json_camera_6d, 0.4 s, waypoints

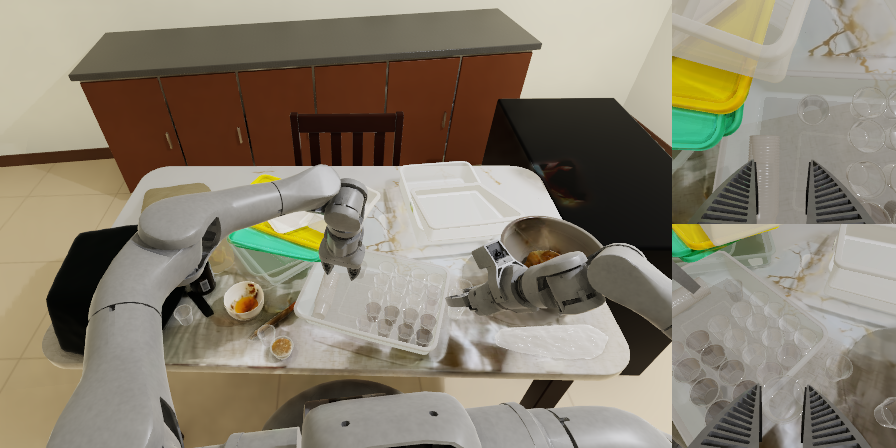R 282 167 962, -23 24 94, 90 -31 30, 41. L 12 124 1076, -2 48 88, 97 22 -10, 52. Camera 914, -3 -73 -68
{"right": {"position": [0.282, 0.167, 0.962], "rotation": [-0.368, -0.919, 0.139, 0.900, -0.315, 0.302], "gripper": 0.041}, "left": {"position": [0.012, 0.124, 1.076], "rotation": [0.240, -0.847, 0.474, 0.970, 0.222, -0.096], "gripper": 0.052}}

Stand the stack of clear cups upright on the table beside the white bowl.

{"right": {"position": [0.281, 0.167, 0.962], "rotation": [-0.367, -0.920, 0.138, 0.900, -0.314, 0.301], "gripper": 0.041}, "left": {"position": [-0.003, 0.130, 1.073], "rotation": [0.245, -0.806, 0.539, 0.966, 0.247, -0.070], "gripper": 0.053}}
